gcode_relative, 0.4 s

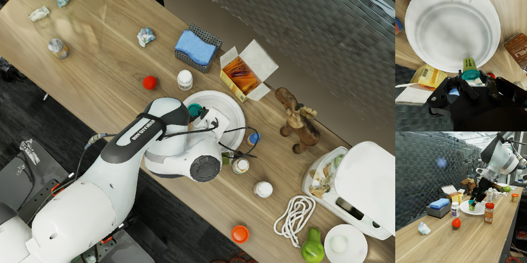R 618 -6 67, 33 44 -83, -80 60 0, 50. Camera 451 -186 1212, 11 11 -99, 72 -69 0

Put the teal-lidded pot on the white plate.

G91 G1 X0.3 Y0.5 Z-5.6 A0.0 B0.0 C0.0 S10.3
